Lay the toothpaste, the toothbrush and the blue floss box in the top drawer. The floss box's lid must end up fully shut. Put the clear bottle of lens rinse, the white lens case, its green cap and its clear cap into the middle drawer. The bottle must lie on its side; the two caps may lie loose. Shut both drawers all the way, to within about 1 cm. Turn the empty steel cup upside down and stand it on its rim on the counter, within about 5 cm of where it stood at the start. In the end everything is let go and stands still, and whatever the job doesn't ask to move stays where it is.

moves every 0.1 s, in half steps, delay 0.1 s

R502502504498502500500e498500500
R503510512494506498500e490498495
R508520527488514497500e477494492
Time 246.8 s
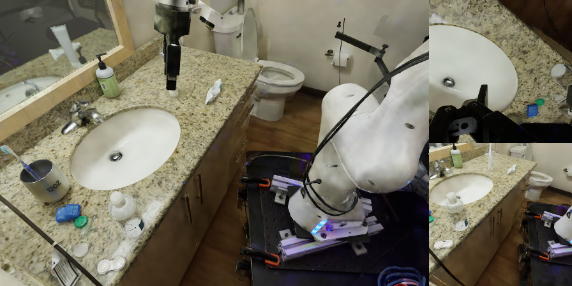C546 R470580378484597480521484404088e590502345

R512534545480524494500e461490487
R517546566472534494500e443488487
R521558582466540495500e427488490
R526566598460546497500e410488501
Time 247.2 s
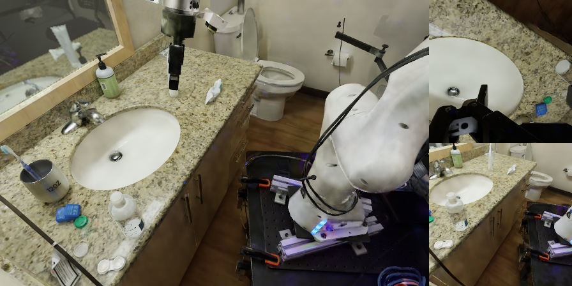C546 R472585384483595474508475404088e586501344

R531572615456554498500e399492514
R533578631452560504500e391496533
R538582648449566508500e387504555
R547586664449572516500e393512577
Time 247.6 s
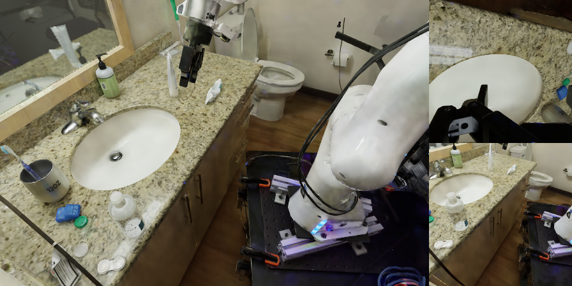C546 R478597401472587460480454414088e575500346

R561588680450578520500e406522599
R579592691454584526500e424534618
R600594703459588533500e447544632
R621594707463590537500e474552642
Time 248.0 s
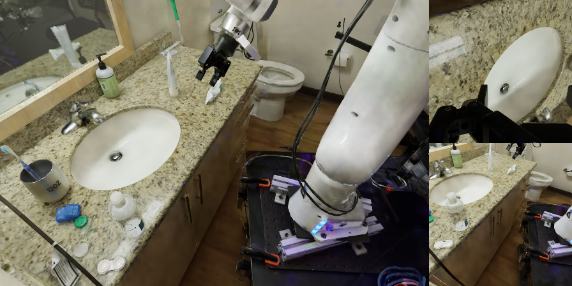C546 R490611426445573458454432443088e564502358

R644594703469592540500e502562647
R663594694477590540500e528568645
R676594681483590539500e549572634
R685590662489586537500e566574622
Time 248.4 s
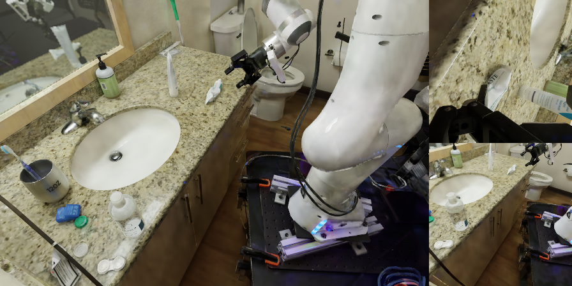C546 R514626455418555484448417481088e564510376

R689584642493582536500e578574605
R683578617497574532500e581572587
R669568596500566526500e580566571
R646556574502554522500e572558554
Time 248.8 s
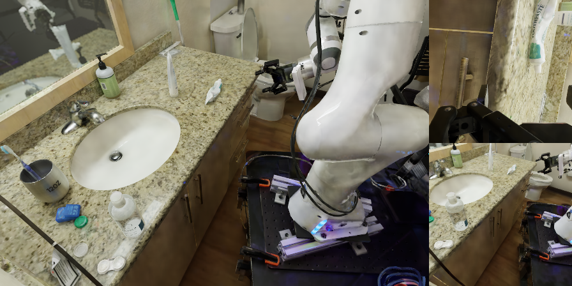C546 R542639473411543516457410505088e573518390

R612542557505542516500e559546539
R571524542505528512500e542534526
R532508531505514508500e523520514
R506496523505506506500
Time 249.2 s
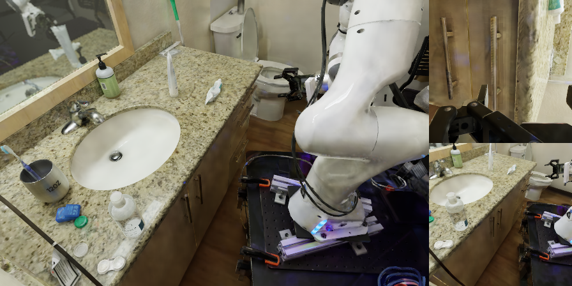C546 R564648480415537539467407517088e582526397

R496490520506502504500
R495488518506500502500
R497490514506500502500
R499492512
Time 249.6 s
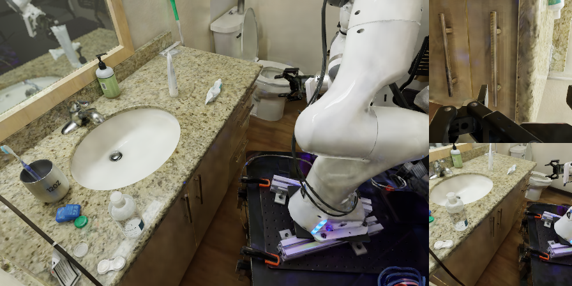C546 R564648482415536540468407516088e583526397

R499494510
R501496506
R502498502
R502500500
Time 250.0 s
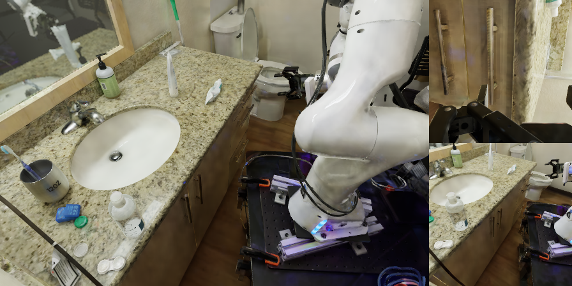C546 R564647483415534540469406515088e583527397

hold
hold
hold
hold
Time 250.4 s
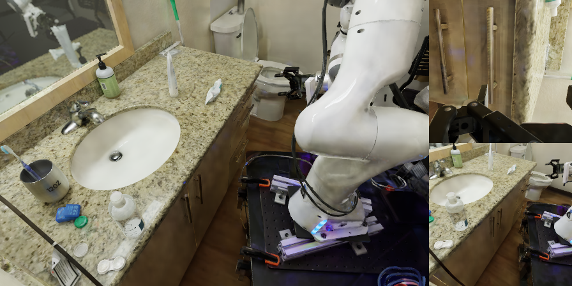C546 R564647483415534541470406514088e584527398

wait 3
R490514505500502500490
R479528510500502500490
R462550517498500500473
R450570522498500498481
R460564521498500496483
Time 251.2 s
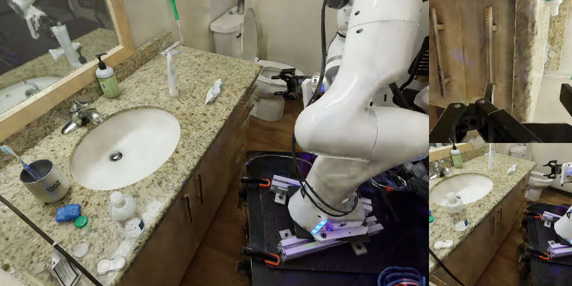C546 R560650484415532542471405514072e583529399

R454570524498500496473
R452572526499500494481
R454568528499500494483
R448566528499500494485
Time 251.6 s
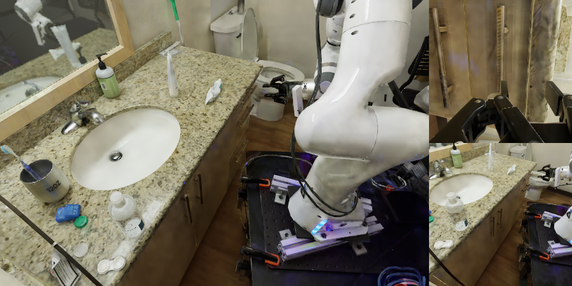C546 R553658487415531542472405514043e582535404

R445562530499500494492
R447554530499500494491
R454546528499498492500
R462538523499498492500
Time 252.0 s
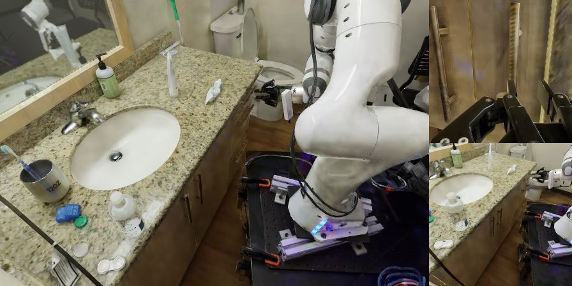C546 R545666491415531542473405514030e579541408

R470530522499500492500
R477524516499500494500
R481522512499500494500
R485520511497500494500
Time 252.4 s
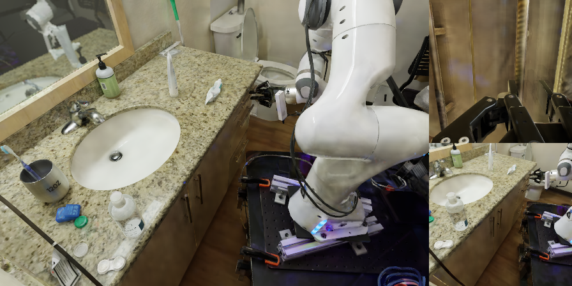C546 R540668494414531542472405514029e577544410

R487518509497500494500
R492516505497500494470
R494514503497500494470
R496512502497502494473
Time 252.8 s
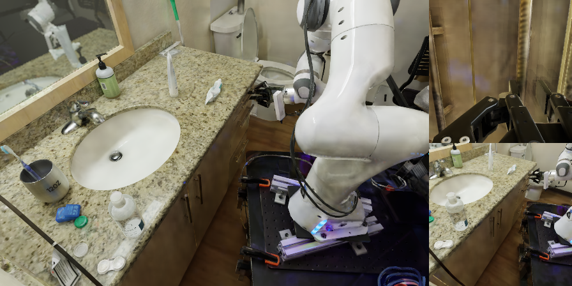C546 R539670495415531541472405514022e577545411

R494506503498500496482
R494502503498500496488
R494502503498500496488
R494502503498500496488
R494502503
R494502503
R494502503
R494502503
R510500495
R525500488
R552500474497500494490
R579500462497500492490
R584500461495500492490
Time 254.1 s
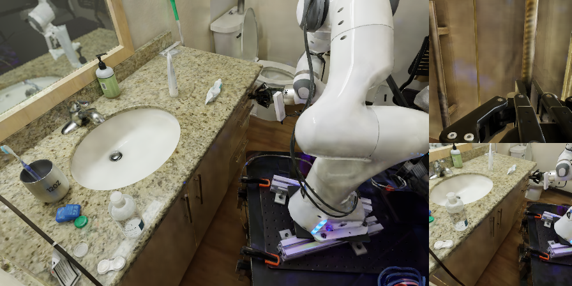C546 R540671494415532541471405514012e577545411

R602500450493500483490
R613500445490502477490
R617500443488502475490
R623500440486502471490
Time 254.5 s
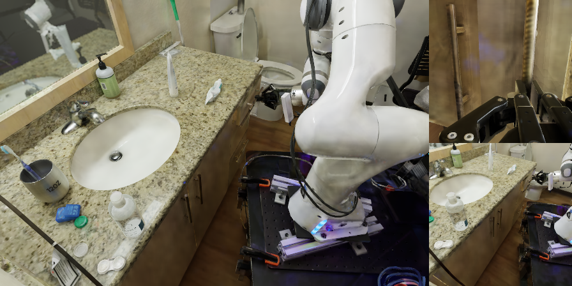C546 R549671490415535540468406515012e579543410

R626500438485502469490
R623502440483502466490
R623502440483504466490
R624502438483504464490
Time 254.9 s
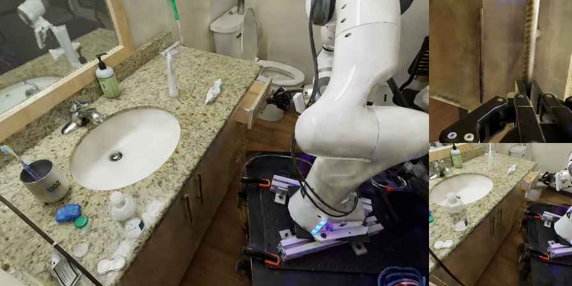C546 R562671484419545538459411519012e580539407

R619502440483504464490
R621502440483504464490
R622502438481504464490
R617502439481504464490
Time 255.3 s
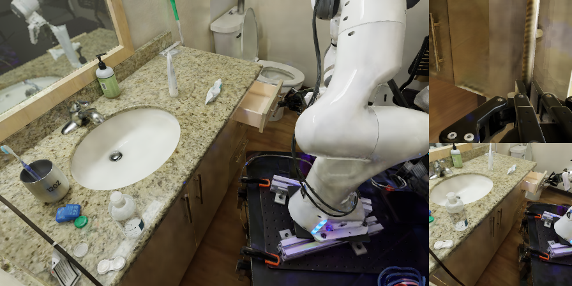C546 R575671477425556536449417523012e581534404

R619504440481504464490
R619504440483502464490
R615504441483502464490
R617504439483502462490
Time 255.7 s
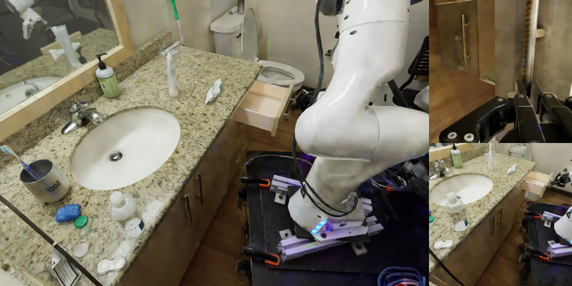C546 R588671471432566532441425528012e582531401

R620504438481504462490
R605504444483504466490
R599504448485502469490
R594504450485502469490
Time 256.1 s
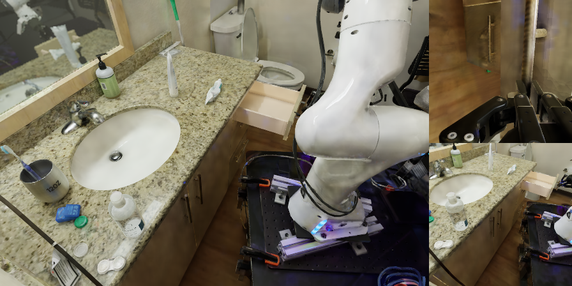C546 R600671466440574529433433532012e582529399

R586504453486502471490
R582504455486502471490
R563504463490502477514
R549504470490502479514
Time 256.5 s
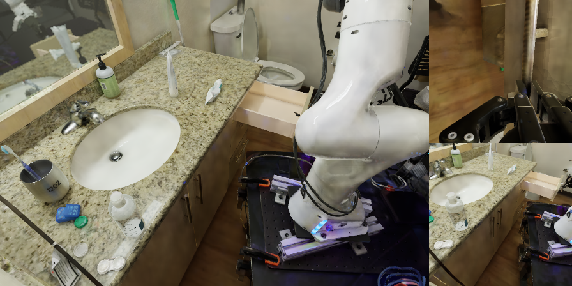C546 R609671462445579526428439534012e582528399

R538504477491502483514
R524502478493500487506
R516500477493500491500
R516500477493500491500
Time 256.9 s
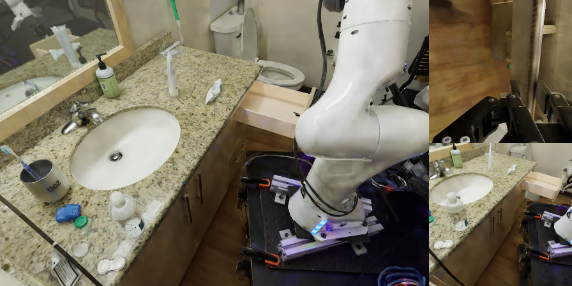C546 R612672461449582526426443535026e582528398

R516500477493500491500
R516500477493502493500
R514500479494502496500
R510500481494502496500
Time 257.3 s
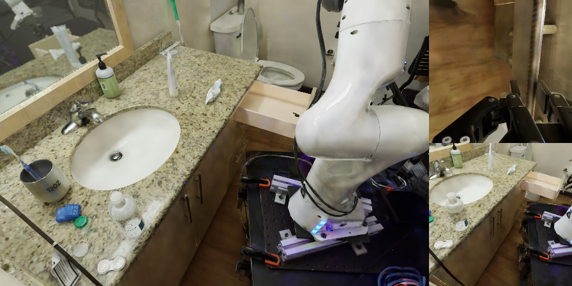C546 R613672461451583525424445535026e582527398

R507500483
R510484481
R509468483
R511442483
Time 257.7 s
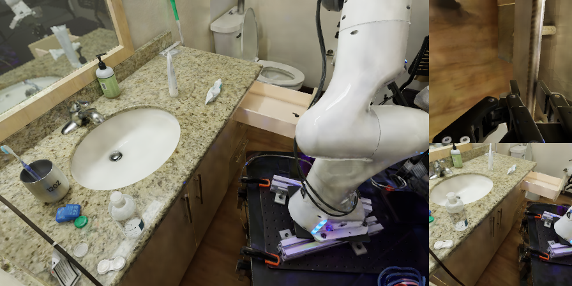C546 R614672460452584524424447537026e581527398

R513418485
R502384496502504504505
R487358507503504506505
R475340512500510506521
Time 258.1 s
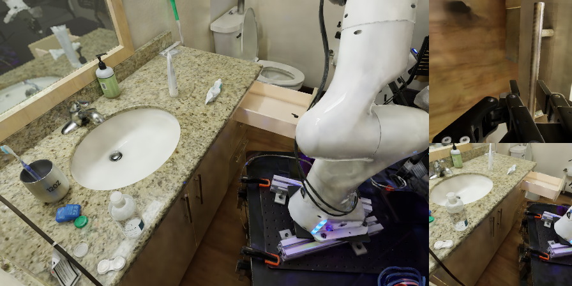C546 R620663456456587521422451539029e581521392

R467330511498516506517
R463328509494520505533
R463330505492520505524
R468376503496516506515
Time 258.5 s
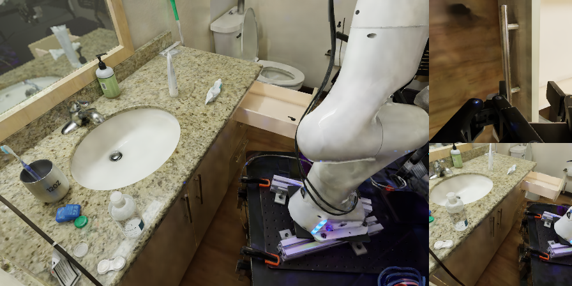C546 R620641457459589520424455546055e579511378

R470420504500510506506
R474462500501504508500
R480484500501502506500
R484492503
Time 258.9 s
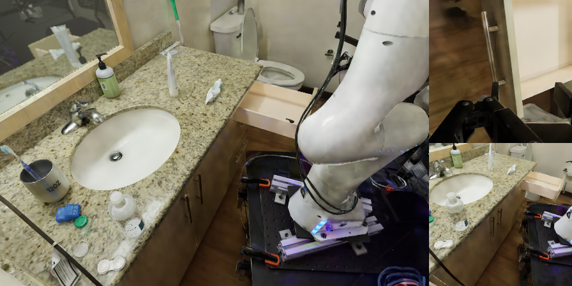C546 R618630457460589522427455551065e580505367

R485490507
R489488509
R491488509
R495488508
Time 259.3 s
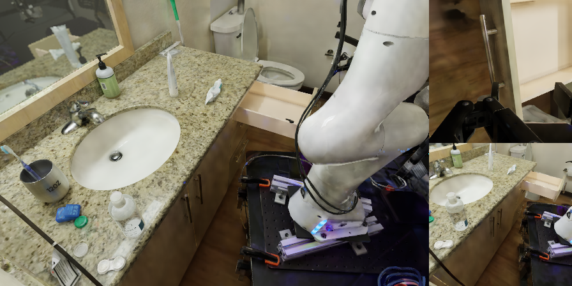C546 R617630457459589521427454551065e580505367

R498492506
R498494504
hold
hold
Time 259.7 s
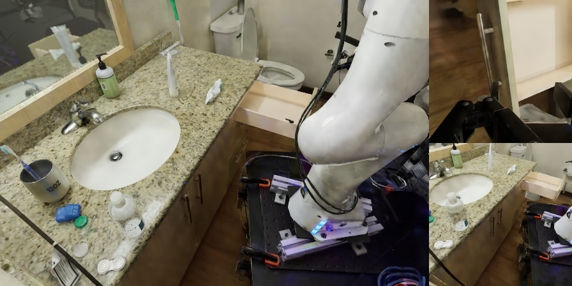C546 R616629457459588522427454551065e580505366

hold
hold
hold
hold
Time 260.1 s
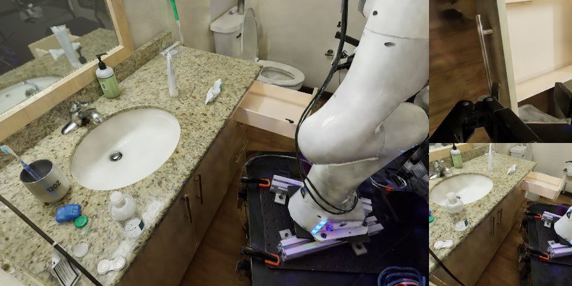C546 R616628457458588522428453551065e580505366

R495500508498498500500e497502508
R470500526494494498500e491506515
R432498551488490495500e480508526
R381498576483484491500e465514539
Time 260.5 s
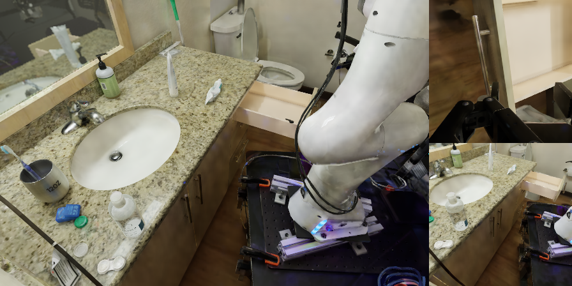C546 R614628459457588522428452551065e579505366

R334502595475478484500e450518552
R293508601472474478500e435526563
R259514597470472473500e424532570
R234518584472472472500e416536569
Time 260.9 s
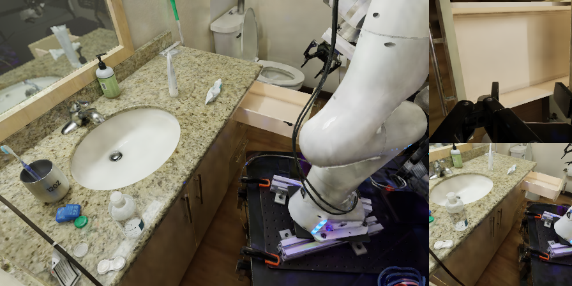C546 R587624471459590510422459547065e573506370

R220520565474472470500e412540565
R218520543478476470500e411542559
R227520522484478471500e414542549
R249518501488482473500e420540540
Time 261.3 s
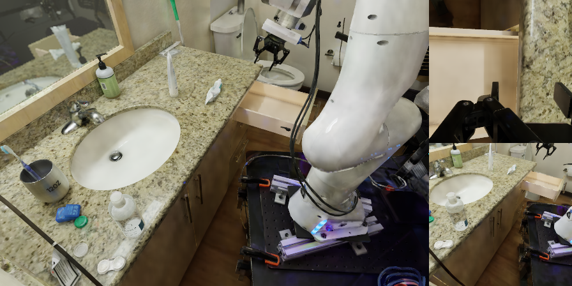C546 R546624479467594496413471541065e563509375

R284516490492484477500e431536532
R333514486496488482500e444532525
R394514493497492486500e462526523
R454516502499496490500e478518518
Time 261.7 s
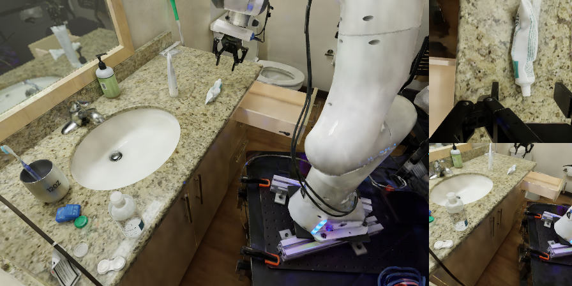C546 R505624476477597489408482534065e552513378

R491516507499498492500
R509516509499498492500
R511514507499498492500
R509514507499498494500
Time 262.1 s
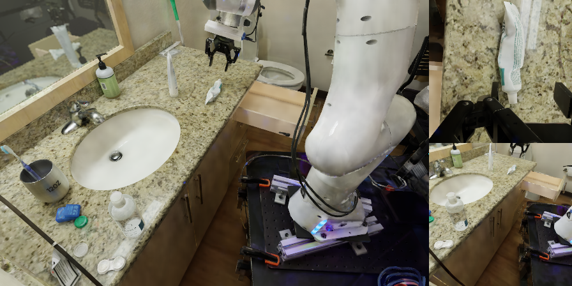C546 R500624476478597489407483533065e550514379

R507514507499498494500
R505514506499498494500
R502510504
R498506504
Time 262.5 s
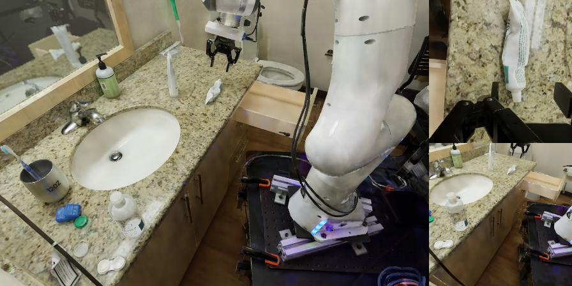C546 R502626477481597489407486533065e549515380

hold
hold
hold
R500498498
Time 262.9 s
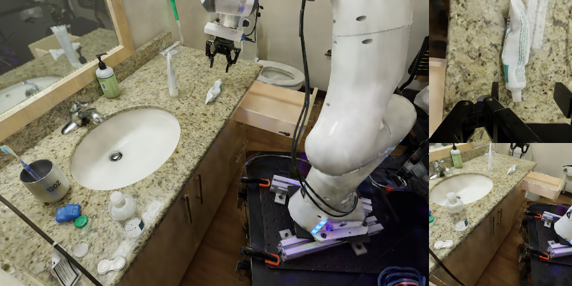C546 R501626477482598488406487533065e549515381

R502498496
R502498496
R500498496
R500498496
R500498496
R500498496
R502498496
R502498496
R502498496
R502498496
R502498496
R502498496
R502498496
R502500496
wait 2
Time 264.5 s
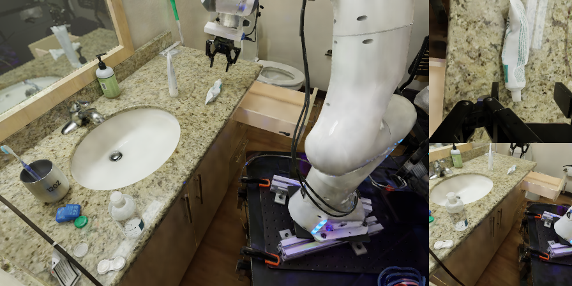C546 R501626477482598488406486533065e549515381

hold
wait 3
R498516502
R496534500
R492558499502502500500
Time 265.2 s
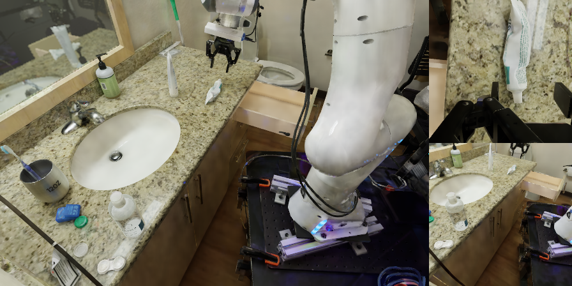C546 R502626476482598488406487533065e549515381

R488574501
R486566505502504502500
R481566508
R481558510
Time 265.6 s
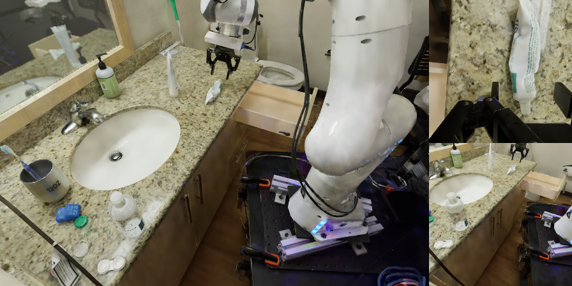C546 R502633475483598488406488533065e548516381

R479550512502504504500
R479546512501504506500
R479542512501504506500
R481538512501504506500
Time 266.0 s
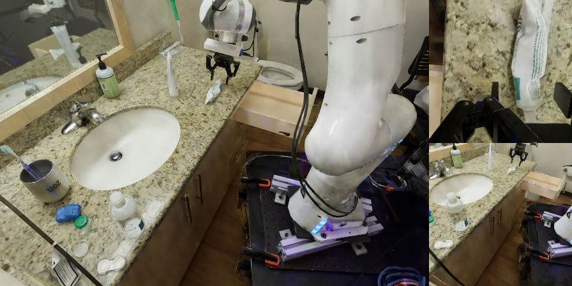C546 R502639474484598488407488534065e547518383

R481536510501504506500
R483534511502504504500
R483530511502504504500
R483530513502504504500
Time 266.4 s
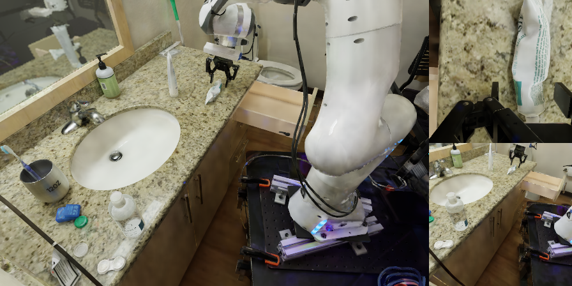C546 R501643474483598488407488535065e546519385

R481530512501504506500
R481526512501504506500
R483522511501502506500
R485516513502502504500
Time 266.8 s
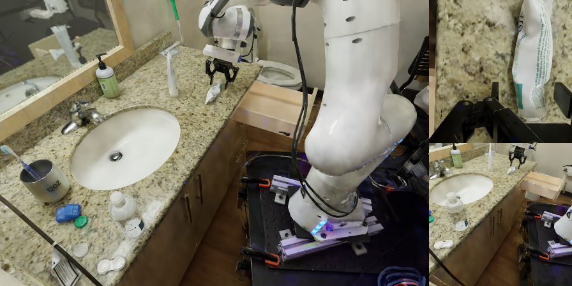C546 R501645474483598488407488535065e546520385

R485514513502502504500
R485514513502502504500
R485514513502502504500
R487512511
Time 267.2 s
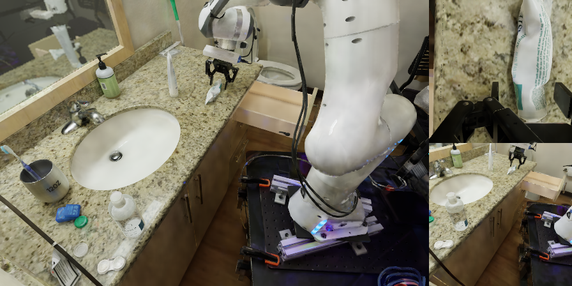C546 R500646474483598488407488536065e545520386

R489510509
R491506509
R493500507
R496498506
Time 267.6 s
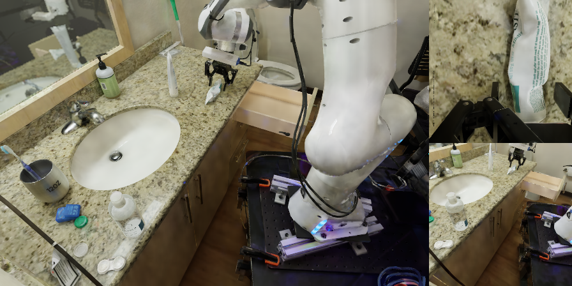C546 R499647475481598489408487537065e545521386

R500498504
hold
hold
R504500498
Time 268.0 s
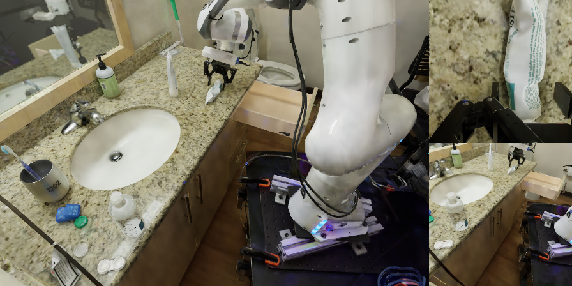C546 R498647476481598489408486536065e544522387

R504500498
R504498498
R502498498
hold
hold
R500498496
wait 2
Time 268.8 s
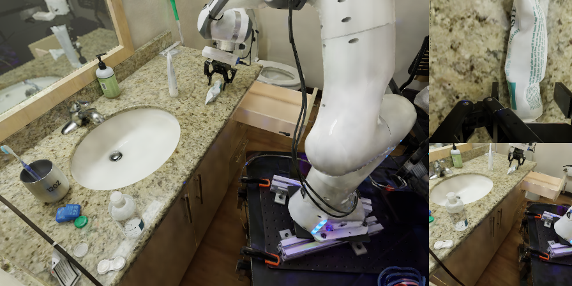C546 R499647476481598489408486536065e544522387

hold
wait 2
R500498500500500502460
R500498500500500502460
R500498500500500500460
